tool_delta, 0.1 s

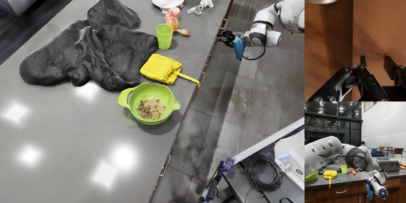R 432 871 1004, -67 45 58, -44 -88 18, 32. Camera 763, -1 86 52, 100 1 0

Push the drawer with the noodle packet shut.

R500503521501499502501
